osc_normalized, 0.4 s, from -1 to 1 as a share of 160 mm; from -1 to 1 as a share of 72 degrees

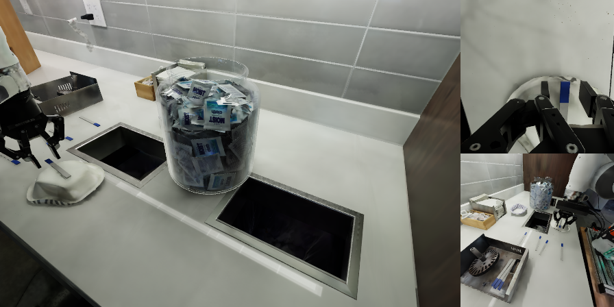R 326 48 46, 0 1 -100, 100 0 0, 38. Camera 224 -541 395, 66 43 -61, 56 -83 3

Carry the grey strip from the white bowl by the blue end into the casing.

[0.001, 0.000, 0.002, 0.003, -0.001, 0.001, 0.99]
